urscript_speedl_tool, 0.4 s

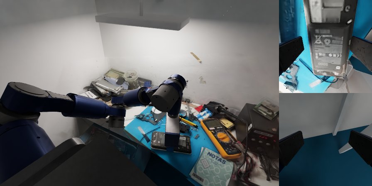R 639 739 60, 51 66 55, 75 -3 -66, 86. L 128 498 331, 10 99 10, -19 12 -97, 85. Base. Head 41 38. Camera 526, 0 61 80, 100 1 0

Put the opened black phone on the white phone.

speedl(in_tool([0.000, 0.000, 0.000, 0.00, 0.00, 0.00]), a=5) # right
rq_move(0) # right
speedl(in_tool([0.001, 0.004, -0.005, -0.01, 0.00, 0.01]), a=5) # left
rq_move(12) # left
set_base([0.000, 0.000, 0.000])
set_head([0.00, 0.00])
